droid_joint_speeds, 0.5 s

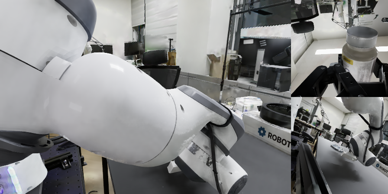R joints -84 80 56 -113 18 109 -125, 487 30 141, 2 100 9, -99 1 10, 50. Camera 142 -552 410, 40 88 -25, 91 -41 0

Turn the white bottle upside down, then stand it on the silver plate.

[0.52, -0.48, -0.21, -0.01, 0.42, 0.06, 1.59, 0.88]
